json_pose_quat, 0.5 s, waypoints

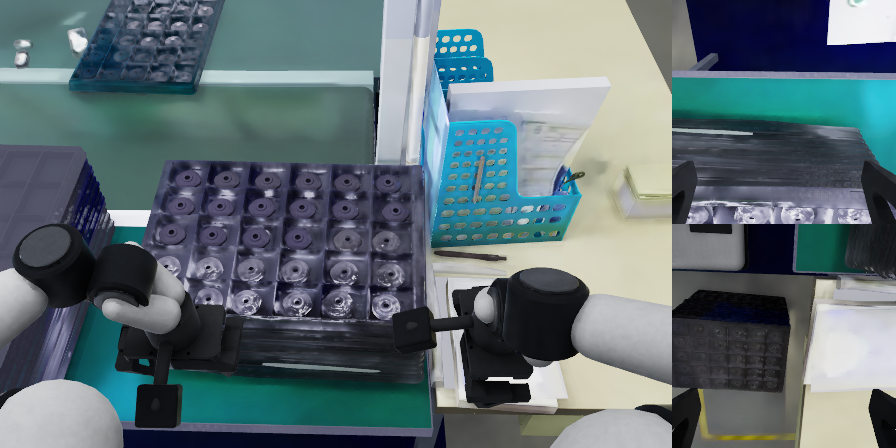R 315 -163 253, 5 2 -100, 100 5 5, 89. L 305 181 244, 1 -2 -100, -2 100 -2, 89. Camera -46 -13 949, 63 3 -77, 4 -100 -1
{"right": {"position": [0.315, -0.163, 0.253], "rotation": [0.010, 0.688, 0.725, 0.024], "gripper": 0.089}, "left": {"position": [0.305, 0.181, 0.244], "rotation": [0.004, -0.008, 1.000, -0.009], "gripper": 0.089}}

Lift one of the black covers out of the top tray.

{"right": {"position": [0.323, -0.181, 0.255], "rotation": [-0.086, 0.699, 0.699, 0.122], "gripper": 0.055}, "left": {"position": [0.334, 0.154, 0.251], "rotation": [0.005, -0.113, 0.994, -0.016], "gripper": 0.026}}
